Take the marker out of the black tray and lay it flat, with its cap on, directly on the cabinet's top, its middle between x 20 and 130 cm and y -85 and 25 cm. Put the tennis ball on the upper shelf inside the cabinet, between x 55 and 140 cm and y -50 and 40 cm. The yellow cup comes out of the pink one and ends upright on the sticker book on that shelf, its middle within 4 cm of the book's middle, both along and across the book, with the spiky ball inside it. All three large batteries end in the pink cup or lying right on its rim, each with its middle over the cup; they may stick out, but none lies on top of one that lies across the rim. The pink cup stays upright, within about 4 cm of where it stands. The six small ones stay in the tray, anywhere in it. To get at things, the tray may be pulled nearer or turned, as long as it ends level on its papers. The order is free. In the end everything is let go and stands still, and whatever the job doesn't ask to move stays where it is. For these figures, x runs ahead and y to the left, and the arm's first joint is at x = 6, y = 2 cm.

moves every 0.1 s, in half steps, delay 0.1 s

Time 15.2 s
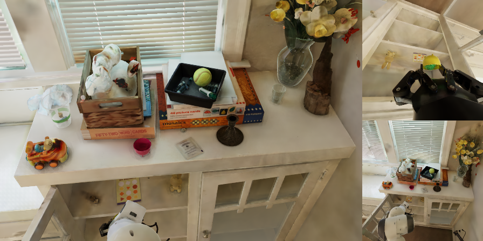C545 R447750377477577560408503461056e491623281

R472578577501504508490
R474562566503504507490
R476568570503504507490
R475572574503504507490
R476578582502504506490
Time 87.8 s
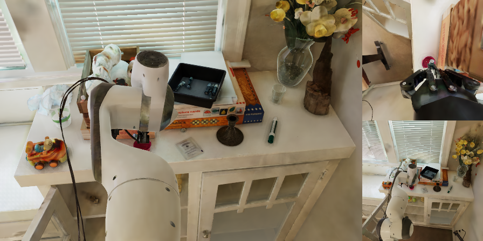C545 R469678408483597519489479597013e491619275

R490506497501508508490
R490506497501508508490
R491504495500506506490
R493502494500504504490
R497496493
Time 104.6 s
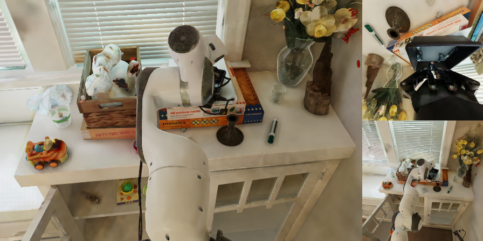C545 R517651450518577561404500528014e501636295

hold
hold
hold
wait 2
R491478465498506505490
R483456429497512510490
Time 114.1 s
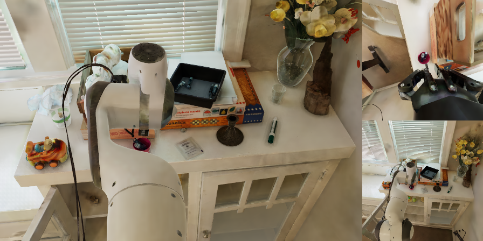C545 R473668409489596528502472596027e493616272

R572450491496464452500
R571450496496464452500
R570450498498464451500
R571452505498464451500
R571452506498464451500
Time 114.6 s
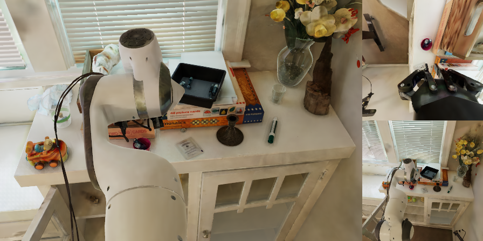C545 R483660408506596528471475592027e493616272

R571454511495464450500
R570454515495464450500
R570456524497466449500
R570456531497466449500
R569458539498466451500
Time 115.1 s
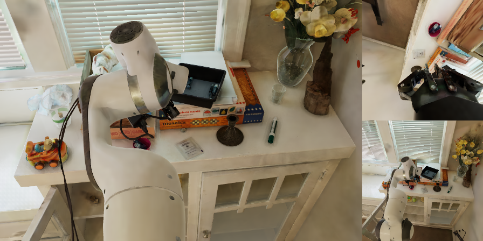C545 R493653411523592532444486582027e493617273

R570458548500464451500
R571460560502464450500
R572462568502464450500
R572464573502464450500
R570464575502464450500
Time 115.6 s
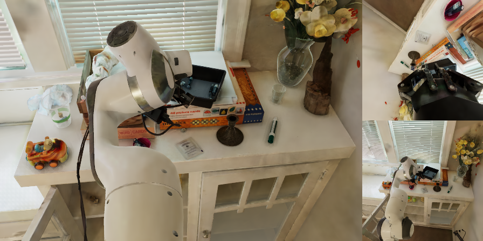C545 R503649419537584539424503565027e492619276

R554468556502476463500
R549468554501478465500
R545466549502478467500
R545464549502478467500
R538470537502486471500
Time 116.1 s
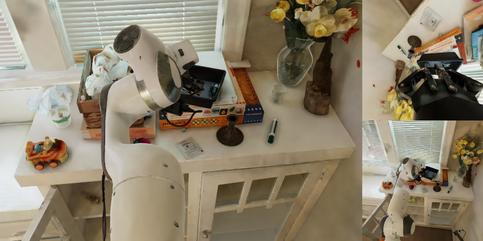C545 R511647429543577547415517550027e492622280

R534472532502488473500
R531474529503490475500
R528474528502490478500
R529474525503492480500
R529474525503492480500
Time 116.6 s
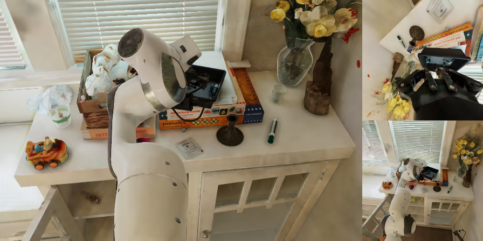C545 R514645433546573551413525542027e493624282

R529474525503492480500
R527474524503492480500
R523476521502494482500
R519478516502498484500
R517478511503500486500
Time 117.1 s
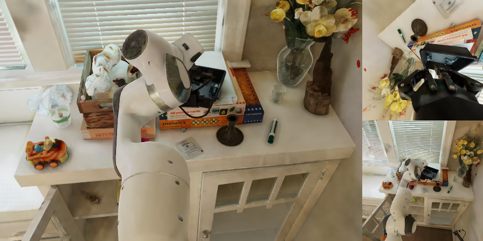C545 R517644436547570554412530537027e494625284

R514478509504500488500
R514480508502500488500
R513480506502502488500
R513484506501502491500
R508490503502502493500
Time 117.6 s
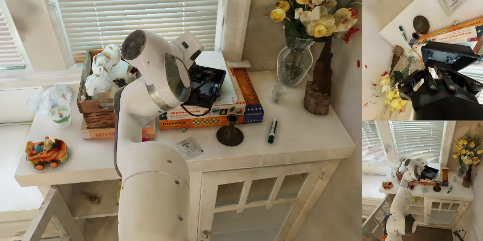C545 R518643437549568555413533537027e494625284

R504496500
hold
hold
hold
hold
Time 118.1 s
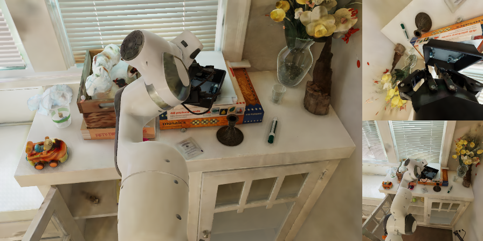C545 R519642438551566555414535537027e493626285

R499500496
R499502496
R499502496
R499502496
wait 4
R508518520501500497500
R517536543502500493500
R526554565502500488500
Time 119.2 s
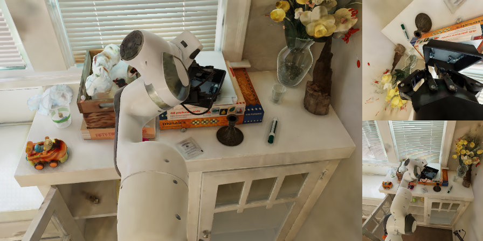C545 R519643438552566555415536538027e493627286

R522544560502500488500
R524546568504498488500
R524540568505498490500
R524536568505496491500
R521526558506496493500
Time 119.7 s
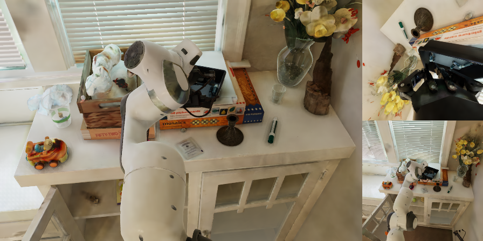C545 R523652445557564553418541539027e493635293

R519528548505496496500
R516526541504494499500
R514524535504494500500
R512520532505494502500
R510520526503494503500
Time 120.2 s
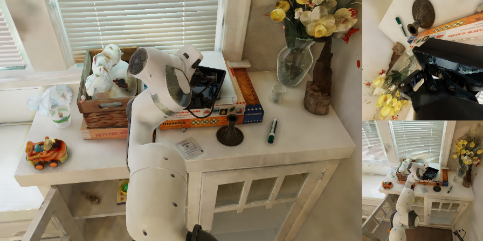C545 R526658451559561553419544539027e494642299

R507518523503494503500
R506520521503494503500
R504516520504494505500
R505516517504496505500
R504518516504496505500
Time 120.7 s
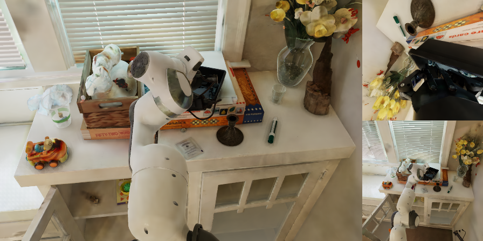C545 R527660452559561553420545539027e494644300

R504516516504496505500
R506512515504496505500
R505510513504496505500
R507508512504496505500
R504508511503496503500
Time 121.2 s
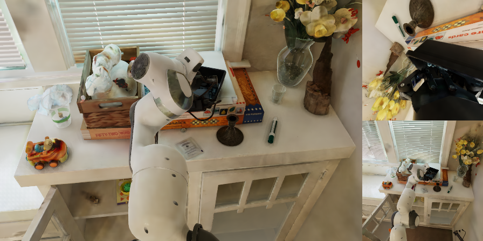C545 R527661453559560553419545539027e494645300

R504508511501496504500
R506510509
R502508506
R501504504
hold
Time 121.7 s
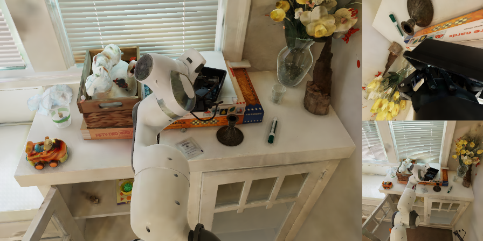C545 R528662454558560555418543539027e495645300

hold
R494500500502498506500
R488502503504498509500
R484500504508498520500
R481500501511500528500
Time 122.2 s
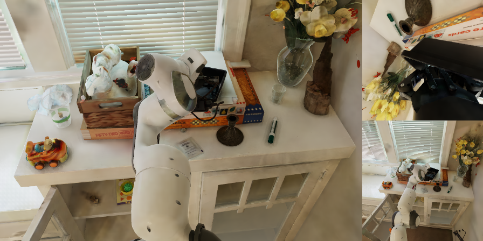C545 R527662455556561556417540539027e496645300

R478498500515500539500
R475498497519502548500
R472498494518502547500
R470498490515502544500
R465500488512502536500
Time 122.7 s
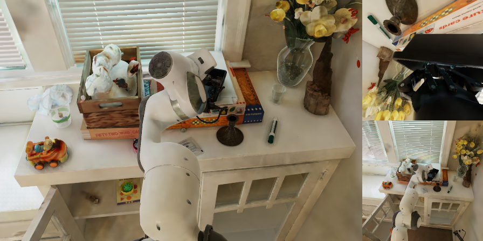C545 R525661458542565564411517541027e498642299

R459500488510502531500
R459500488504502522500
R458500491502500516500
R460500492500500511500
R464498495501502508500
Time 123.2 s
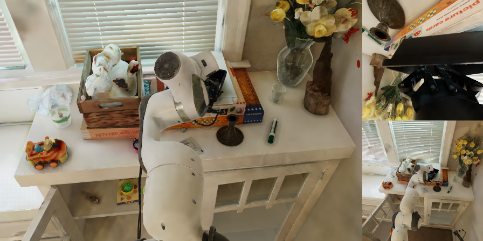C545 R520661459533566567409503542027e499640297

R472492494500502506500
R478484494
R486480492498502505500
R494478490496502506500
R501482487491502506500
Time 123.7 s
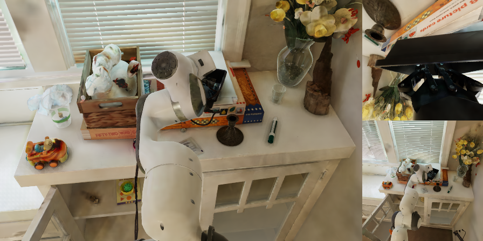C545 R518660459531566568409501541027e499640297

R508488486490502506500
R510492487487500505500
R505496491491500504500
R499498496492500501500
R494502500
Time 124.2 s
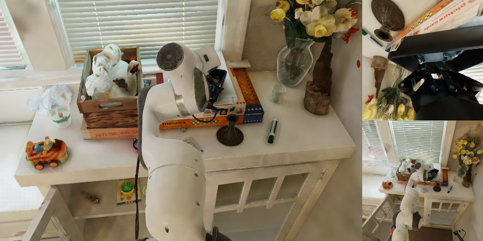C545 R520658457530570565410499543027e500640298

R491502499
R491502499
R493500498
R495498498
hold
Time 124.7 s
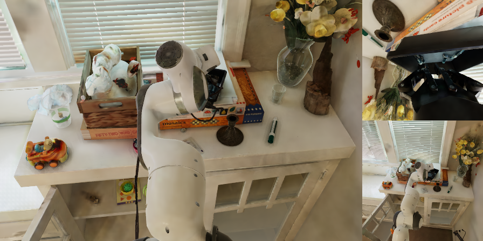C545 R519659457530571564410500543027e500642299

hold
hold
hold
hold
hold
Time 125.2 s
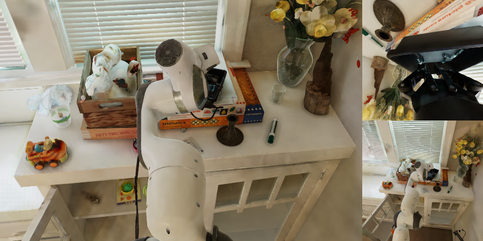C545 R519658457530571563410501543027e500643300

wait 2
R513500495499504486500
R524500490496510474500
R536498488495514459500
R540496486494520453500
R539496489496520452500
R536496492500520457500
R528494495502516467500
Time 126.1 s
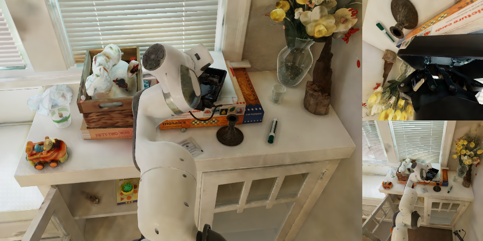C545 R524660455548566557414522546027e498645300

R523496498505514479500
R517496500506510487500
R515496500505510491500
R513496501505508491500
R511498500506508493500
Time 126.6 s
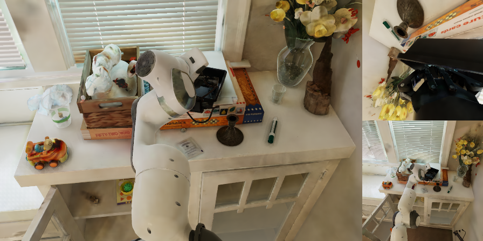C545 R527662455556562555418530549027e496647301

R511500500506508493500
R511500500506508493500
R508502499506506493500
R506500500506506493500
R506500500507506495500
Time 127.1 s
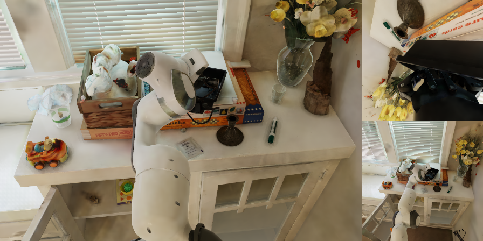C545 R527663455557562554419531549027e496648302

R506498500507506495500
R506498500507506495500
R506498500507504495500
R506498500507504495500
R504498500505504496500
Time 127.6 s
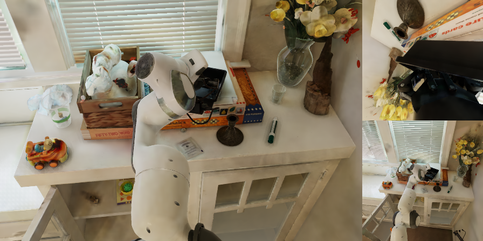C545 R528663455558561554419531550027e495648302

hold
hold
hold
hold
hold
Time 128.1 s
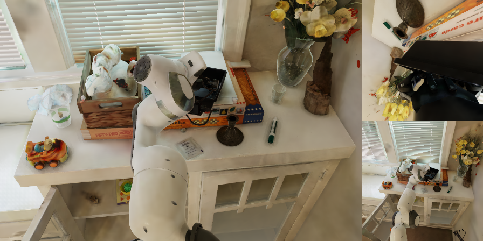C545 R528663455559559555421531552027e495647301

hold
R497500499502500506500
R496500501506500510500
R490502502505498519500
R486502501507496528500
R477502502504492537500
R471500503503488542500
R465498505503484542500
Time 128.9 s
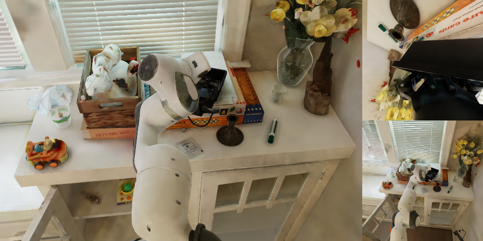C545 R527663456553562557418521554027e496645300

R462496506502478538500
R457498506501476530500
R457498506501476523500
R463494504500478515500
R468490502497480514500
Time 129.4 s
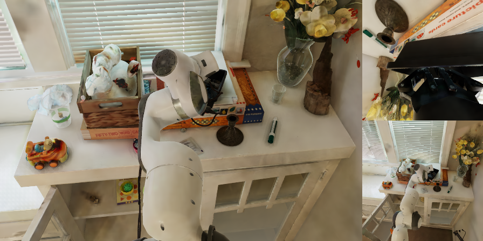C545 R523663457537568563412504547027e499642299

R478482498494482511500
R486474497493484509500
R497472493490482508500
R505472490487480510500
R505478490488484509500
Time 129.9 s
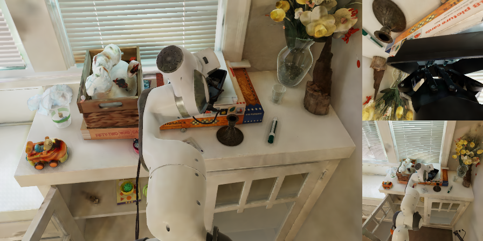C545 R520661457530571564409502541027e500640298

R502482495492486507500
R497488499496490506500
R491494499496490506500
R491494499496492506500
R491494499495492504500
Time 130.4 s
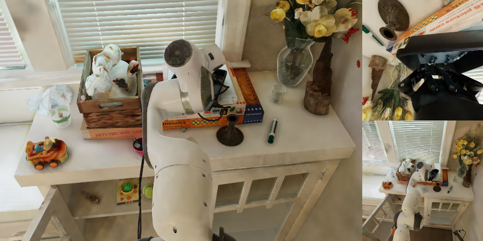C545 R522659456527573563407501537027e502640298

R497492499497494503500
R499494503
R500498504
R500504504
R500504506
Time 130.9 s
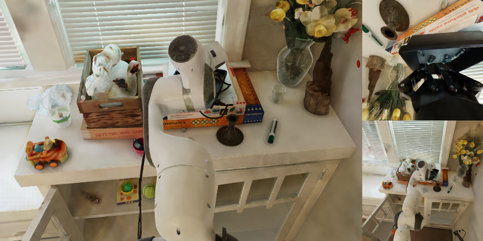C545 R521658455523575563406500535027e503641298

R500506506
R501504504
hold
hold
R502496499
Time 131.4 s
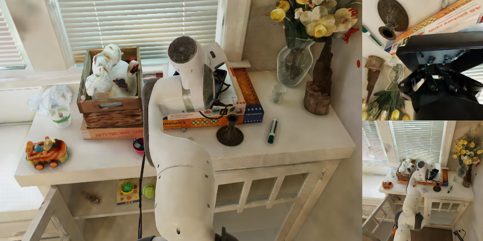C545 R521659456523575562406500534027e503642299

R502496499
hold
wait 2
R504502499506516498494
R508504499509532496494
R508510499510540494494
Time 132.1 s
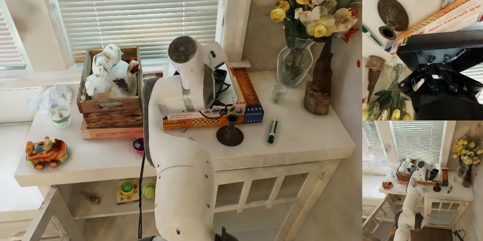C545 R521658456524574563407500537024e503642299

R506516500512540491500
R504522499508530493500
R507520497504520494500
R511512496502512495500
R513504495502508495500
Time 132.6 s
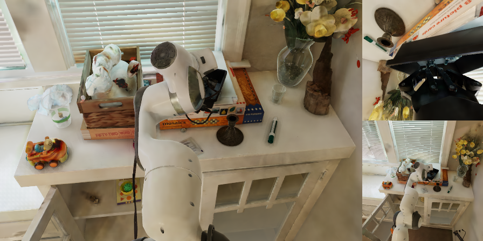C545 R520661456535571561414499551020e499643300

R513500495502506495500
R509500494502506495500
R507500495502506495500
R505500496503506497500
R503500497
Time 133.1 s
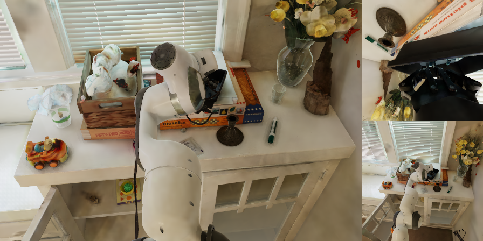C545 R522661456537571560415500553020e499643300

R500500496
R502498495
R502498493
R500498496
hold
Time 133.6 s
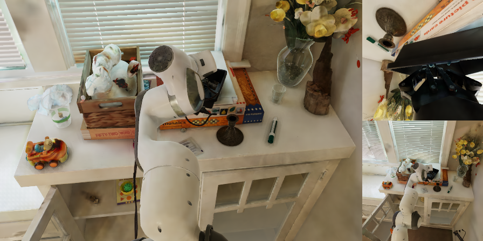C545 R522662456539569560416500554020e498643299

hold
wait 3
R504504499
R507508497
R507506497
R509508494
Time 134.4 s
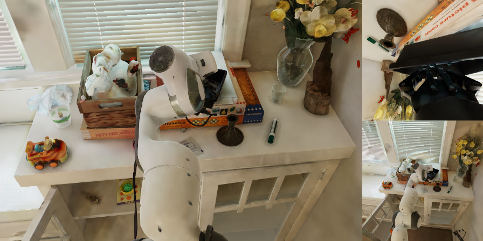C545 R522662455539570561416500554020e498642299

R510512494
R510514494
R509516494
R506514493
R503512497
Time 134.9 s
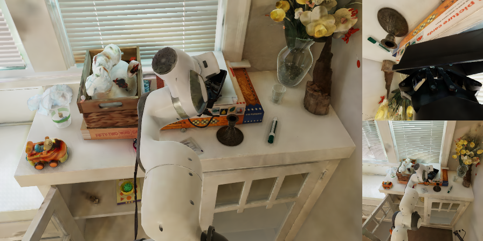C545 R524663455539569561416500554020e498640298

R501504497
hold
hold
hold
hold
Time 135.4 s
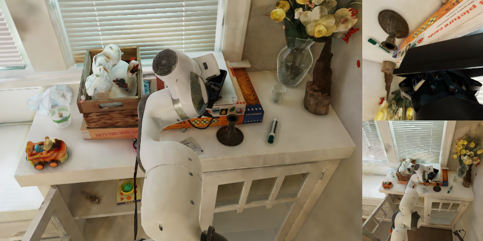C545 R524664454539570560416500554020e498640297

hold
hold
hold
R501500502500500500479
R501500502500500500479
R501500502500500500483
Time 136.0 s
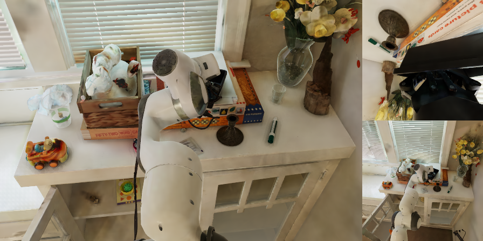C545 R524664454539570560416500554015e498639297

R500500500500500500486
R500500500500500500486
R500500500500500500486
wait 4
R497480497
R494462491
R486432480
R479410468
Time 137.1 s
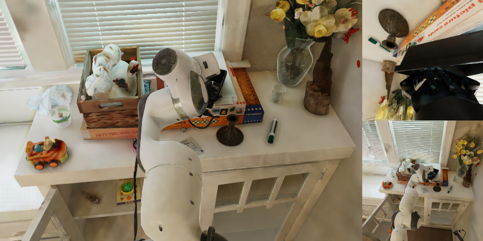C545 R524661454539569561416499554013e498639296

R481428469
R487454477
R495484487495500498490
R502502495494500496490
R503506497494498496490
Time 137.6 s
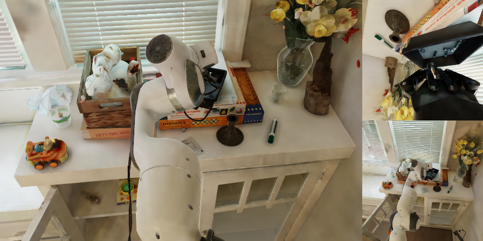C545 R521650451538569562416498554013e498635294

R502506499495498498490
R500504500
hold
hold
R498498505
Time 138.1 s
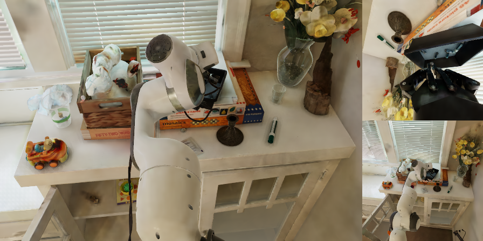C545 R522652450539570560416500554013e498635294

R498498505
R500500504
hold
hold
hold
